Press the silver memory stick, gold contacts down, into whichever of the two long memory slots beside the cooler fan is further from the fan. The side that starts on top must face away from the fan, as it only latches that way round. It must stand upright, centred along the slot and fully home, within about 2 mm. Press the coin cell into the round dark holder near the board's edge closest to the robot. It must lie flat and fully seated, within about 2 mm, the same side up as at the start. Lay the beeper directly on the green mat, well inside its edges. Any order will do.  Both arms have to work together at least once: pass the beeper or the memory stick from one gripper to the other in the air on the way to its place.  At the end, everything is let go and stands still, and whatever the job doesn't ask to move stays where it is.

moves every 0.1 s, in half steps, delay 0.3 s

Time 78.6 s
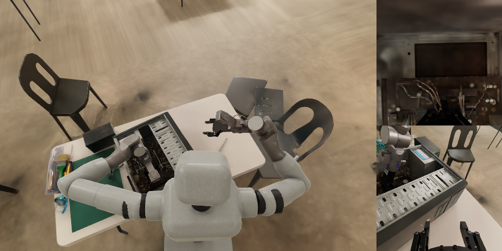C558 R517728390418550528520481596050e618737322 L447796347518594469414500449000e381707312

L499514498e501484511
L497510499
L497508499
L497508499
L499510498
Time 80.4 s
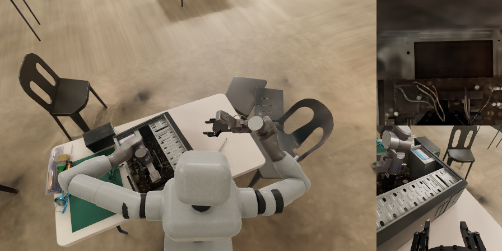C558 R517728390418550528520481596050e618737322 L447800348518593469414500449000e382704316

L491452500516498497515
L481440498531496496500
L480430494524488491500
L484424494514484482500
L487422506510486484500
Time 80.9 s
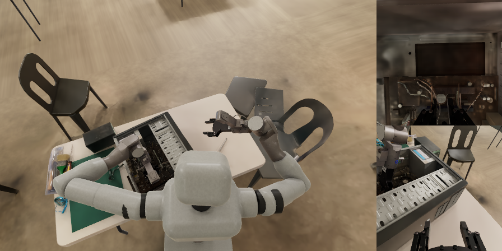C558 R517728390418550528520481596050e618737322 L446792347519595476414504449017e380701309

L493422512509488487500
L495428537513484490509
L494436558516480492509
L494438567518480492515
L494438567518478492511
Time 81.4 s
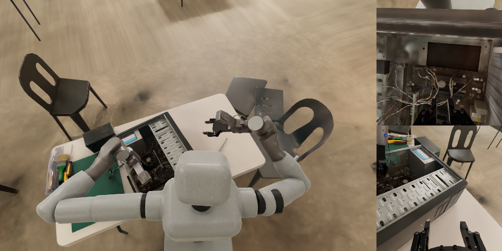C558 R517728390418550528520481596050e618737322 L443772348534594490424521438021e377697287

L495438569516478492516
L495436566517478494511
L497460541512488497506
L500484513505498497500
L502496504
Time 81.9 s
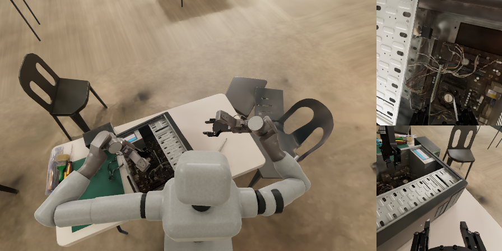C558 R517728390418550528520481596050e618737322 L442759363539592508438533429042e377697285

hold
hold
hold
hold
hold
